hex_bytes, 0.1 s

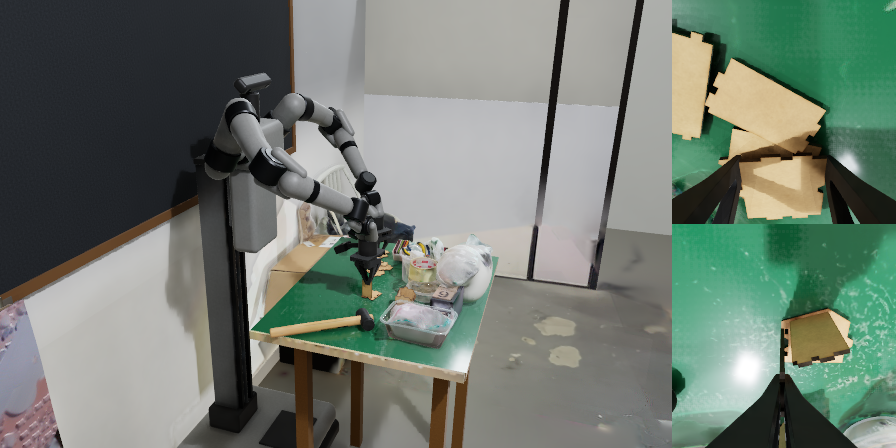R 96 771 1617, 2 100 -2, 56 1 83, 2. L 139 818 1958, 1 100 -1, -60 1 80, 52. Camera 832, 0 34 94, 100 0 0

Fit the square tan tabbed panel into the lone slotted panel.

7FD80380B8017FA822FFF7FD7EC7F58117F480482B
